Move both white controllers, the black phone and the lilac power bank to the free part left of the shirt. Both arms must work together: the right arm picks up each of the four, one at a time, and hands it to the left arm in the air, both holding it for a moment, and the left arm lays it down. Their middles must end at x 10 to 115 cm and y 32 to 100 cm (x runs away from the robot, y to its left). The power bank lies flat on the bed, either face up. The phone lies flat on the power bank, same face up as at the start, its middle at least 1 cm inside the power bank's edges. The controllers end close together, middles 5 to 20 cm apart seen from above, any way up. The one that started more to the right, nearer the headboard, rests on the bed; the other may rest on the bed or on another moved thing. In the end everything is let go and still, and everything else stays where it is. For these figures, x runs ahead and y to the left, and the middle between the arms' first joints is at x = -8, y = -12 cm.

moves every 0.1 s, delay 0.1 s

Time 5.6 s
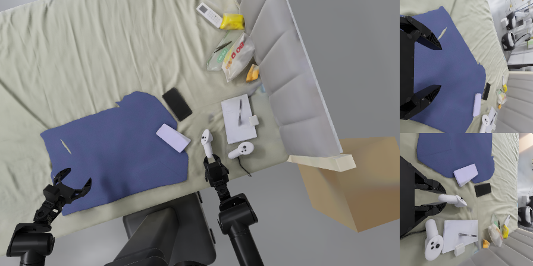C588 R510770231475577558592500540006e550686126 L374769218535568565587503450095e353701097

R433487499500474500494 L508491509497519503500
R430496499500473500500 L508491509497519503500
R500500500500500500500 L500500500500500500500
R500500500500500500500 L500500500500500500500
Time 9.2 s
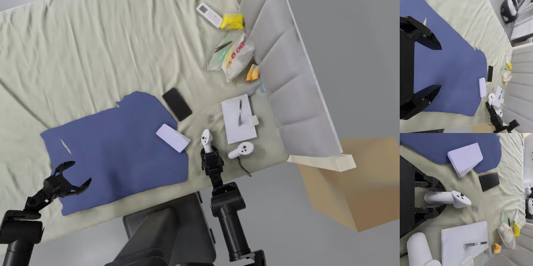C588 R513796240485577562597500523035e538699134 L379766220548572549569503428095e343698109

R497462501501499500490 L504494505499509501500
R494445504502498500490 L505494506499509501500
R477438504502490500490 L505494506499510501500
R462438502502484500490 L506494506499511501500
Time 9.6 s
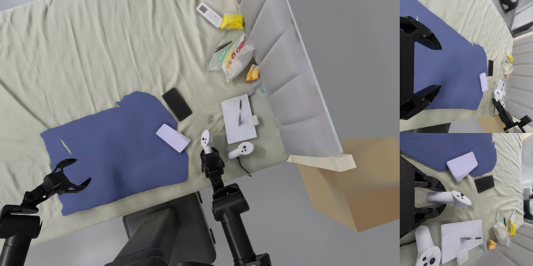C588 R511780239483578560596500528035e544694132 L381764222554574541559502419095e341697114

R442455499502477501490 L504494507499511502500
R432472497502472501490 L505493507499510502500
R426489494500470501490 L506493507499510501500
R425495496501470501490 L506494506500510501500
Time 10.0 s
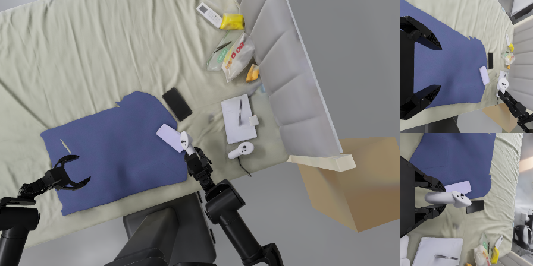C588 R486768237462578550580500560035e550691142 L383762224557576531546501411095e339696121

R425499496501470501490 L505495506500508501500
R427501495501470500490 L505496505499507501500
R428500496501470500490 L505496504499507501500
R427499496500470500490 L504496504500506500500
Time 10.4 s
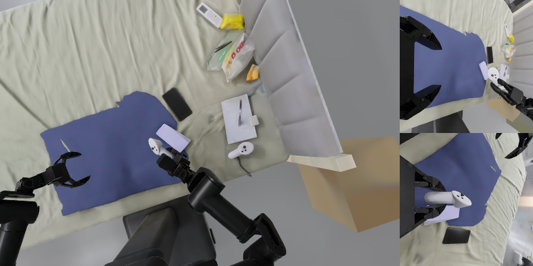C588 R457769235444578530547500588035e548694163 L384761225559578523536501407095e339695127

R428499496501471500490 L503496503500505500500
R427499497501471501490 L503497502500504500500
R426500495500470501490 L503498502
R427499497501470501490 L502499502500502500500
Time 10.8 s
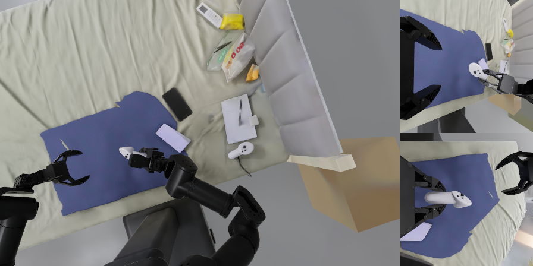C588 R425771232437578500502501600035e531698186 L385760226560578520531501405095e339694129

R433499497501473501490 L502499501
R440500497501476500490 L502498501
R458500499501483500490 L502499500
R472499501501489500490 L502499500
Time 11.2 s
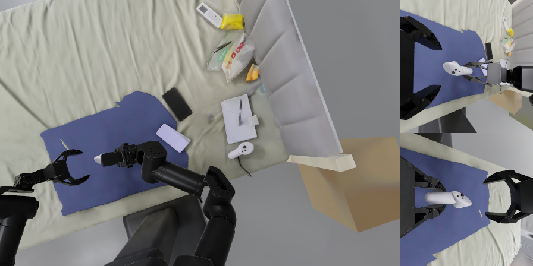C588 R405770230439578483474500596035e515698198 L385760226560578520531501405095e339694130

R489500501501495500490 L502499500
R494498500
R497497499
R498498500
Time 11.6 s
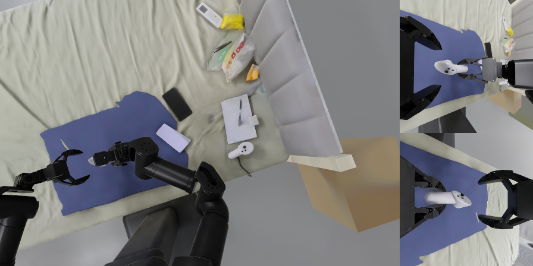C588 R403771231440578481470500595035e510698201 L385760226560578520530501405095e339694130

R498498500
R498498500
R498498500
R499498500
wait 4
L503504501
L506508502
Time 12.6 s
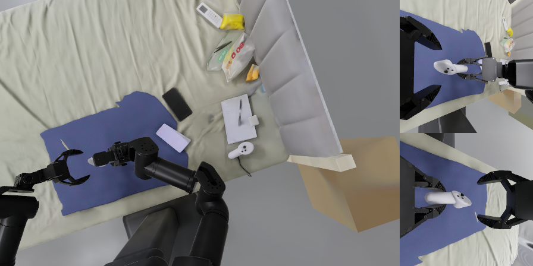C588 R403771231440578481470500595035e510698201 L386761226560578519530501405095e340695131

L512517504
L517523506
L518524505
L514521504
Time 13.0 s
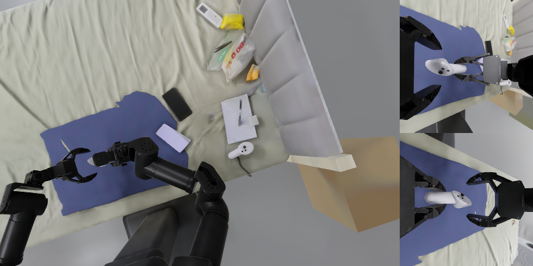C588 R403771231440578481470500595035e510698201 L392768228560577519530501405095e344698133

L508515503
L506510503
L502505502
L500502501
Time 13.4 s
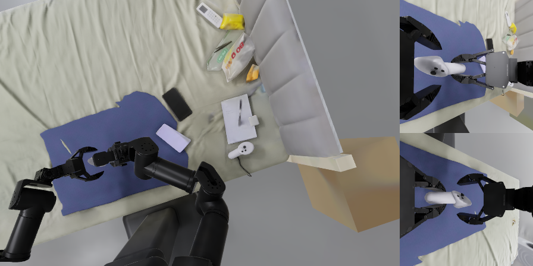C588 R403771231440578481470500595035e510698201 L395772229560578519530500405095e347700135

L498501501
L498501501
hold
hold
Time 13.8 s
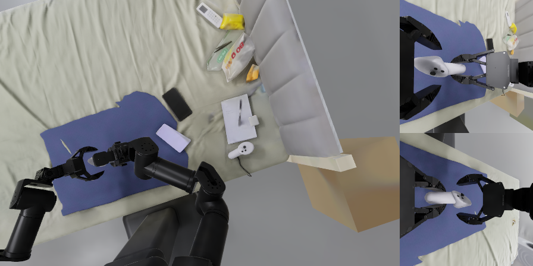C588 R403771231440578481470500595035e510698201 L395772229560578519530501405095e347700135

hold
L500500500500500501460
L500500500500500501460
L501500500500500500460
L500500500500500500460
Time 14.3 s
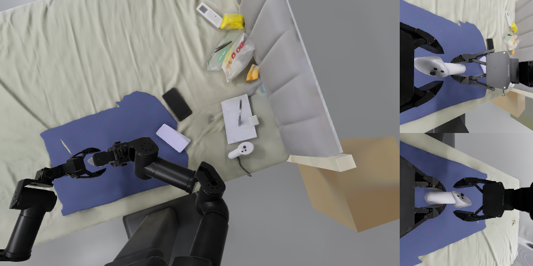C588 R403771231440578481470500595035e510698201 L395772229559578520530501405061e347700135

L500500500499500500460
L500500500500500500460
L500500500500500500460
L500500500500500500460
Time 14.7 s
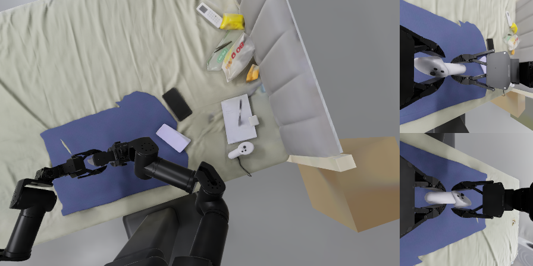C588 R403771231440578481470500595035e510698201 L395772229559578519530501405058e347700135

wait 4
R500500500499500500532
R500500500499500500532
R505494502500500500529
R510489504500500500514
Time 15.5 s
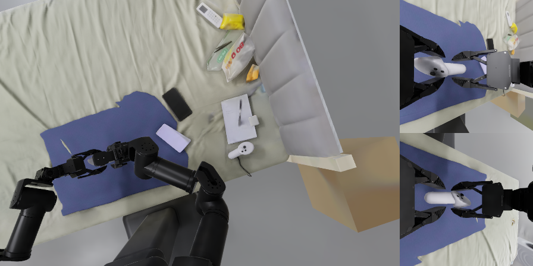C588 R403770231440578481469500595062e513697201 L395772229559578519530501405058e347699135

R525477506500504500505 L492499497
R537469508500508499500 L485497495
R548474507500517500500 L468496487500495500490
R552481504500524501500 L458495481500490500490
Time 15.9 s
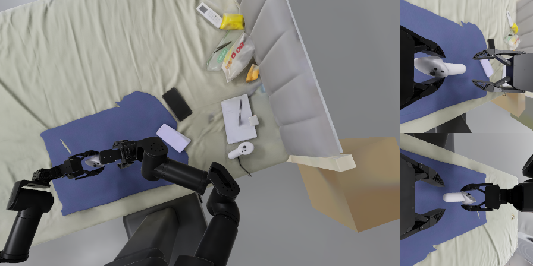C588 R416759235438577490482499598066e524695196 L389771227559578521532501405058e344698130

R552495497499527500500 L445498472500484501490
R546500496500528500500 L442498468500480500490
R544505494499528500500 L440500463499477500490
R545506495499528500500 L440501463499475500490
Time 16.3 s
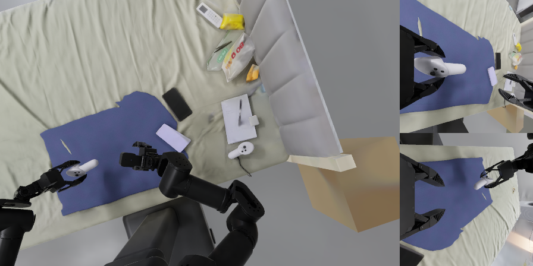C588 R436758235439577516523498597066e538697179 L366771216551578536557501418058e337692113

R545505496499528500500 L441502462499475500490
R544506494498529501500 L440502461499475500490
R545506495499529501500 L440502460499474500490
R545507495499529500500 L439502460499474500490
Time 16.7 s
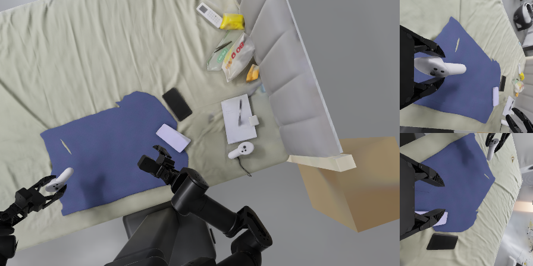C588 R453760235449577539560498580066e541700156 L342771202535578552583501444058e335684095

R546507495498528500500 L440502461499474500490
R545506495498528500500 L439502462499473501490
R546506496499529500500 L439502461499473500490
R544506495499529501500 L439501461500474500490
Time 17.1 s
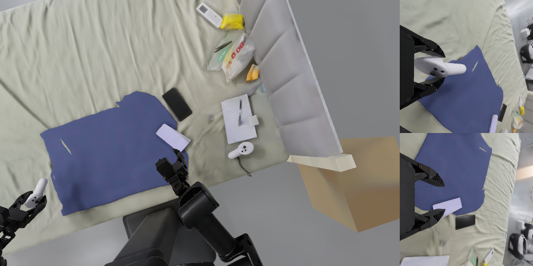C588 R471761235469577556587499550066e532702134 L317772187513578561598500479058e340681083

R545507496499529500500 L437501462500473501490
R545506496499529500500 L438501462500473500490
R544505496500529501500e475496475 L439505463500474500490
R544506496500529501500e479497482 L439509464500474501490
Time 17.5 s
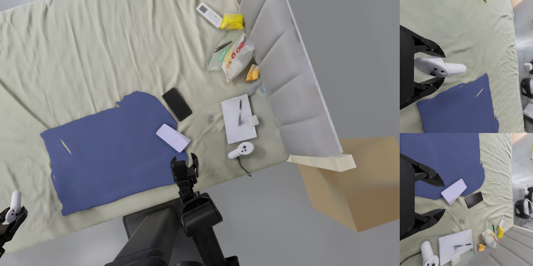C588 R489762234493576564599500510066e520702120 L292773172490579561599501516058e346684078

R547509496499528500500 L445521467500475500490
R544508495499528500500 L450530471500478500490
R545508495499528500500e504499501 L467538482501485500490
R544509495499528500500e505501504 L481541491501492500490
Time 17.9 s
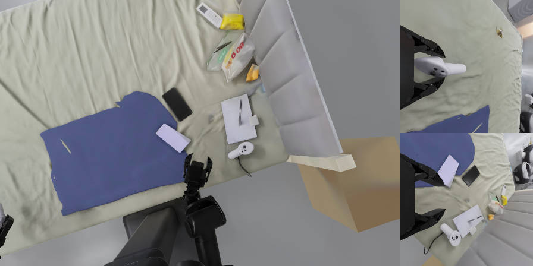C588 R507764233519577561595501469066e515701117 L273784160471578555590502544058e349690083

R546508496499528499500 L494535498500497499490
R543507497500528500500 L497526500
R543508497500528501500e500508514 L498516503
R543511497499528501500e501509518 L499512501
